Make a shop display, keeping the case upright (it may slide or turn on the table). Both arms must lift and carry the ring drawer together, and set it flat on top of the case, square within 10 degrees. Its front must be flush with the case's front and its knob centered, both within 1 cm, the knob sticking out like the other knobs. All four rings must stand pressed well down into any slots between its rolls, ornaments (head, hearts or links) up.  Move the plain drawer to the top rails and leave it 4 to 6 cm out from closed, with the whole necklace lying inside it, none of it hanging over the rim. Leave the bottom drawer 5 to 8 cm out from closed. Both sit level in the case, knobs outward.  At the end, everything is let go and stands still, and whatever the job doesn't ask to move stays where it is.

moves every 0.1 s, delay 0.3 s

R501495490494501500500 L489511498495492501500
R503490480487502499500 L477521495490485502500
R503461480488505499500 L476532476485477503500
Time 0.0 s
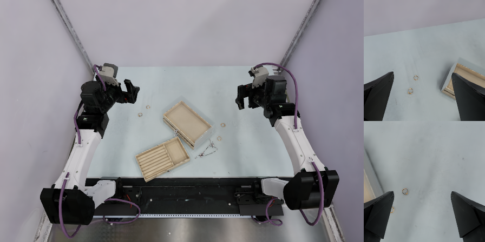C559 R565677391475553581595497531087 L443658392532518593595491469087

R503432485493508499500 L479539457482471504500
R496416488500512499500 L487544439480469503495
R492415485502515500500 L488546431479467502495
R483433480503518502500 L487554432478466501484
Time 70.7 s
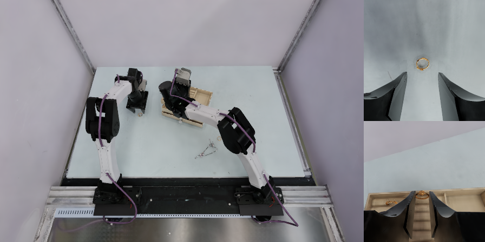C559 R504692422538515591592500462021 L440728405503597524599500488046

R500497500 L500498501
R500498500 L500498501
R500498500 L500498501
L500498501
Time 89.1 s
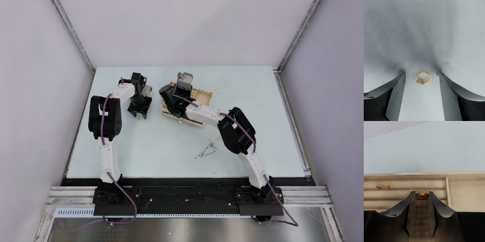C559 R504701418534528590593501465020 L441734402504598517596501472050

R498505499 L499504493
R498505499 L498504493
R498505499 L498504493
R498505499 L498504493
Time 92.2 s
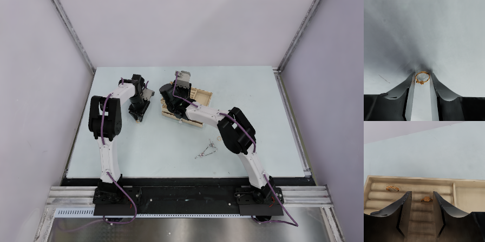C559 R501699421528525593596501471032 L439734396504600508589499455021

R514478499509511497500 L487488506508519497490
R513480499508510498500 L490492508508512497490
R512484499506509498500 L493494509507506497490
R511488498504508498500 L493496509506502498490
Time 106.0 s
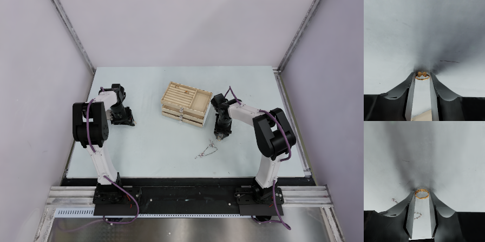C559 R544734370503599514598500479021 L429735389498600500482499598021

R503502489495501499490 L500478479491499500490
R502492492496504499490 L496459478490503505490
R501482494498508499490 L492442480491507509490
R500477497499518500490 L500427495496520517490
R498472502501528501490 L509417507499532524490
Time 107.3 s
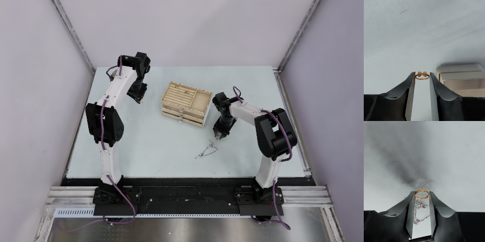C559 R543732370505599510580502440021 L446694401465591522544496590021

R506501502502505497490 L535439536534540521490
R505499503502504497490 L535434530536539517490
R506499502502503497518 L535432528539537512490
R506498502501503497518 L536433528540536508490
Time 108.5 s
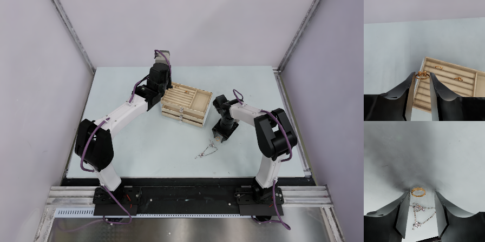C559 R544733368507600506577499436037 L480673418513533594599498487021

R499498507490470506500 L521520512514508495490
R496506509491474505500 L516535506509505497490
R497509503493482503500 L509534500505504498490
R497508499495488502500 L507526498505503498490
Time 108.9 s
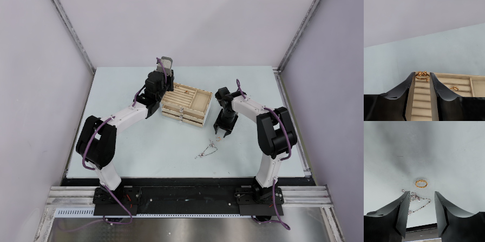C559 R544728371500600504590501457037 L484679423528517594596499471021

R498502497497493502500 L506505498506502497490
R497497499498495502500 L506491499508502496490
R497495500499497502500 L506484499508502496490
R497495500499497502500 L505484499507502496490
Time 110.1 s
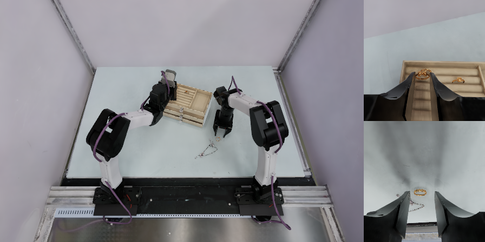C559 R544732372497600495597502476037 L487694423532515594595500468021

L499498500
L499498500
L499498500
hold
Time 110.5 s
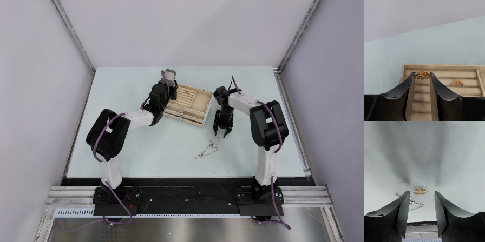C559 R544732372497600495597501476037 L488693423532513594595500467021

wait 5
R497501500 L499499498498501501490
R494503499501501500500 L499501496496502501490
R494505497 L499505495496502501490
R493506495 L499509496496501501490
R495506494 L499510498497501501490
R496506494 L499511498497501501490
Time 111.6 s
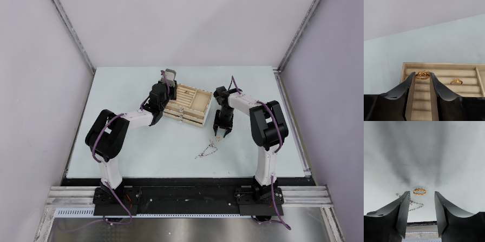C559 R544732372498600494597501476037 L487692422532514594594500467021

R496506493 L499509499
R496505493 L499509499
R496505493 L499508499
R496503494 L499508499
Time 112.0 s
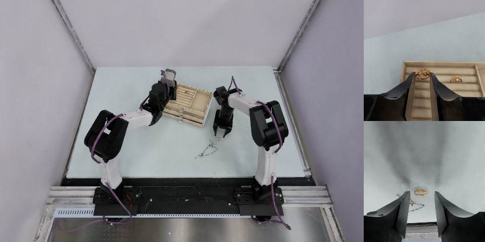C559 R544732372497600495597501475037 L487692422533516593594500467021

R497501498 L499508499
R499499501 L499507499
R500498502 L499506500
R501498501 L500504500
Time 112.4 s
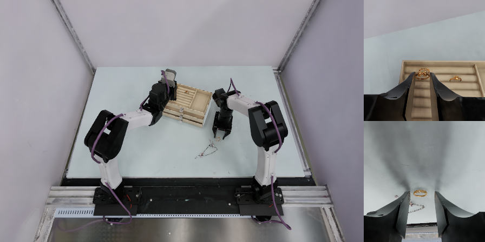C559 R543734370498600494597501475037 L488693422533516593594500466021

R501497500 L500503501
R501498500 L500503500
R500498500 L500503501
R500497500 L500503500
R500498500 L500503500
R500498500 L500503500
R500498500 L500503501
R500498500 L500502501
L500502501
L500502501
L500502500
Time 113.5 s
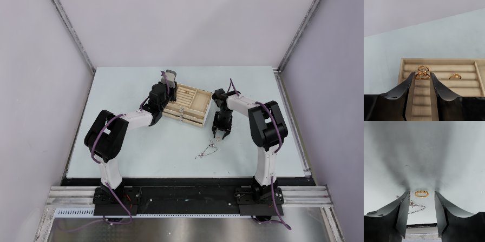C559 R543734371498600495597501474037 L488694421534517593594500466021

hold
hold
hold
hold
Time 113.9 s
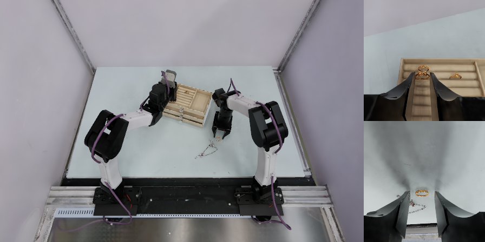C559 R543734371497600495597501474037 L488694421534517593594500466021

R500502501 L499505499498500500490
R499504502 L498510498496500501490
R499505501499499500500 L498513497495500502490
R499507500 L498514497494500502490
R499506500 L498513497495500502490
R500506500 L499512497495500501490
R500506500 L499510498495500501490
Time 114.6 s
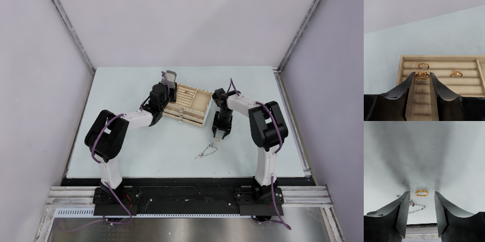C559 R543734371497600495597501474037 L487696421534520592594500466021

R500506500 L499509498495500501490
R499506501 L500509499495500501490
R499506501 L499512499494500502490
R499506501 L499513498494500502490
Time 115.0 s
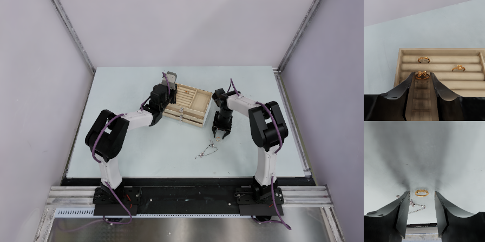C559 R543734371497600495597501474037 L487699420533524591594500466021

R500506501 L499513498494500502490
R500506500 L500508499496500501490
R500505499 L500506499496500501490
R500503499 L500506499496500501490
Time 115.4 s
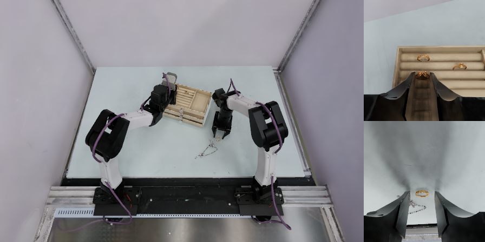C559 R542734371497600495597501474037 L487701420533527591594500466021

R500502500 L500506499496500501490
R500502500 L500506499496500501490
L500506499496500501490
L500506499497500501490
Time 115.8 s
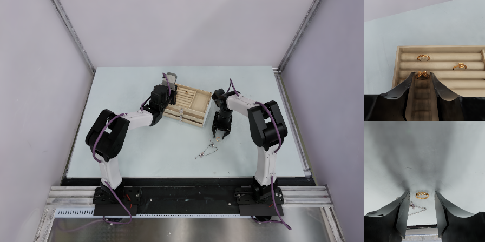C559 R542735371497600495597501475037 L487701420533527591594500466021

L500506499
L499506499
L499506499
L499506499
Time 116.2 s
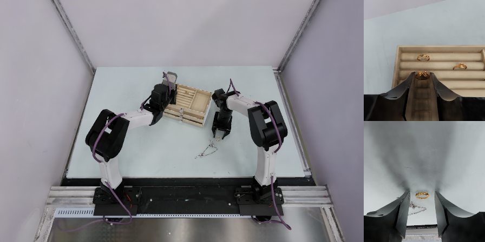C559 R542735371497600495597501475037 L487701420533528590594500466021

L499505499
L499505499
R500501500499500499476 L500504499499500501514
R500501500499500499476 L500502500500500500512
R499501501500501500482 L500500501501500500511
R498500502501501501493 L499497502502500500500
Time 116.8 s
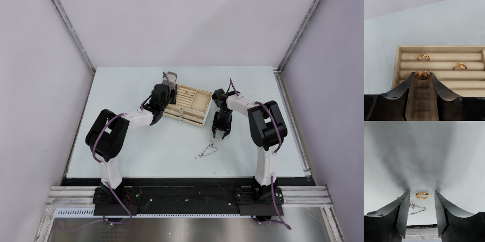C559 R543735371498600495597501475034 L487701420533529590594500466021

R500500497499501500493 L498492502505499499500
R502499492496501499493 L498487502507499498500
R502488492497501499490 L499480503510499497500
R501477493497501499490 L499474505513499496500
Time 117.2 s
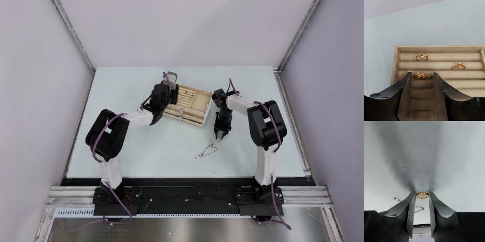C559 R543735370499600493597499476020 L488701420533529590594499465032

R500468496 L500470506514499496500
R499460500501501500490 L500466508515499495500
R498460504503501501490 L500467507514499496500
R499463502504501501490 L500467507513499496500
R499467501504501501490 L500468506513499496500
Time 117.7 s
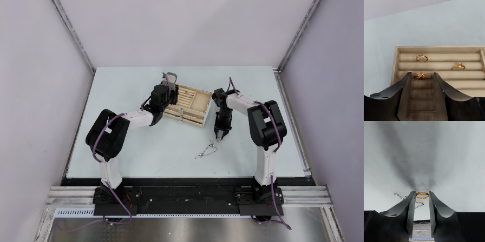C559 R543732370499600491597499476020 L488701420534527590594499465032

R499471501504501501490 L500468506513499496500
R500473500504501502490 L500468506513499496500
R500474501504501502490 L499469506512499496500
R499474501504501502490 L500470505511499496500
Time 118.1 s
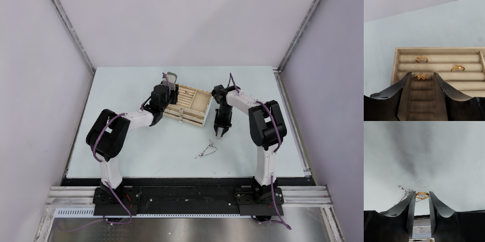C559 R542729371499600491597499476020 L488701420534526591594499465032

R500475501505501501490 L500472505510499497500
R500477502505501501490 L500475504509499497500
R500483501504501501490 L500478503507499497500
R500492501 L499483501505499497500
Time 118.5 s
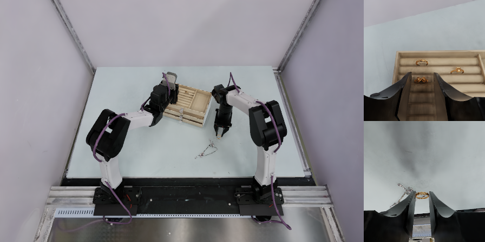C559 R542727371499600490597499476020 L488699421534522591594500465032

L499487500503499498500
R501504500 L499492500
R500504500 L499497500
R500504500
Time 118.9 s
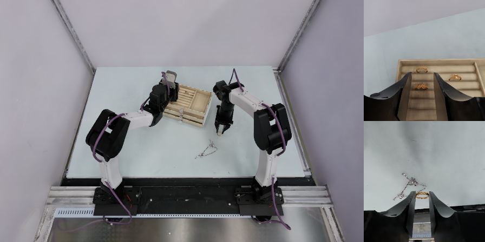C559 R542721371497600495597502476020 L488694422535516592594500465032

R500504500 L500503500
R500504500 L500503500
R500504500 L500504500
R500504500 L501503500
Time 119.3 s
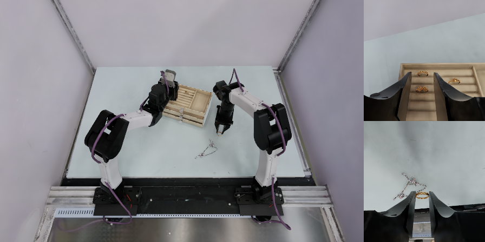C559 R542721371497600495597501475020 L488692422534513593594500466032

R501503500 L501503500
R501503500 L501503500
R501503500 L500503500
R501503500 L500503500
R500503500 L501502500
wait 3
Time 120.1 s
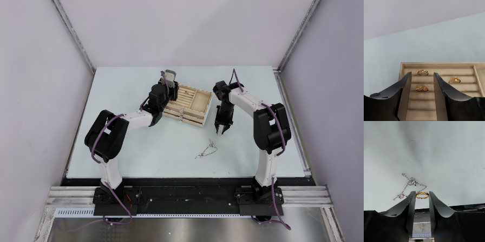C559 R542722371498600494597501475020 L488693422534514593594500466032

hold
L501498503498499501475
L501496504497498501475
L501498504496498501482
L500501503496498501500
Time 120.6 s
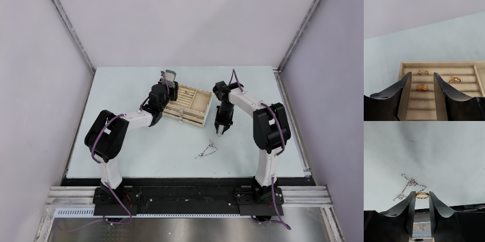C559 R542722371498600494597501475020 L488693422534515593594500466029

L499506500495499501500
L499509498495499501500
L500508498495500501500
L500507498496500501500
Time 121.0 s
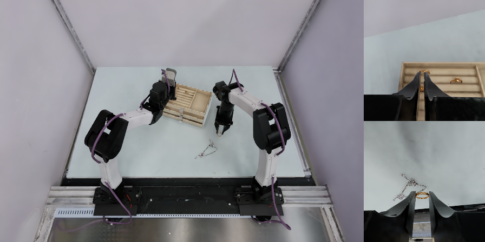C559 R542722371498600494597501475020 L487693422532519593594500467004

L500507499496500501500
L501506499496500501500
L501506500496500500500
L502506501496500500500
